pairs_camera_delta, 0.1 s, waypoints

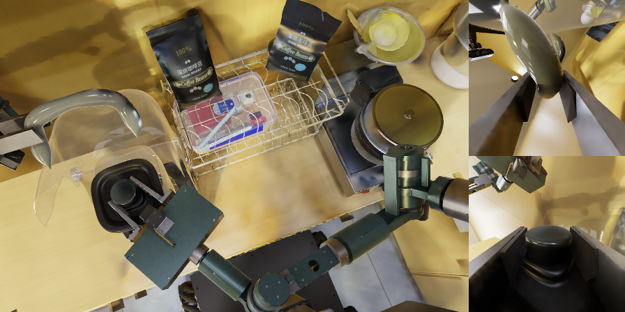R -185 68 597, -79 -57 21, 61 -76 23, 45. L -275 -39 474, 96 -22 -15, -6 -73 68, 26. Camera 1070, 0 -29 -96

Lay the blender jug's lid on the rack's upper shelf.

R: position x=+2 y=+1 z=-3 rotation rx=+0.0 ry=-0.1 rz=-0.1 grip=-45 | L: position x=+1 y=+1 z=+0 rotation rx=+0.2 ry=-0.1 rz=-0.1 grip=-3
